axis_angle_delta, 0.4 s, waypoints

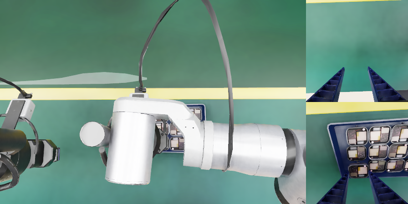R 270 38 43, 0 0 -100, 0 -100 0, 44. L 249 269 91, 0 -1 -100, 0 -100 1, 53. Camera 300 5 709, 11 1 -99, 0 -100 -1

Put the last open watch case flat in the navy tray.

right position: -0.5 0.0 -1.4; rotation: 0.28 0.95 -0.14 0.1; gripper: 3.2
left position: 0.0 0.0 0.0; gripper: 5.3
